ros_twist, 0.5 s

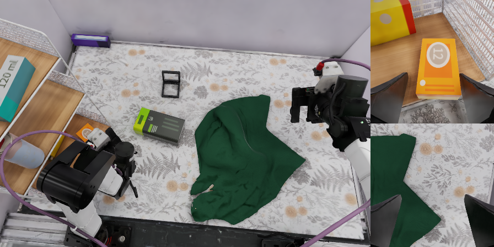R 413 -306 202, 72 0 -70, 14 -98 15, 92. L 296 380 34, 55 83 -13, 83 -55 -2, 77. Camera 54 50 854, 39 2 -92, 8 -100 2

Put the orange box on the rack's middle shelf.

right_twist: {linear: {x: 0.000, y: 0.000, z: 0.000}, angular: {x: 0.00, y: 0.00, z: 0.00}}
right_gripper: {position: 0.092}
left_twist: {linear: {x: -0.001, y: 0.000, z: 0.000}, angular: {x: 0.00, y: 0.01, z: 0.00}}
left_gripper: {position: 0.077}
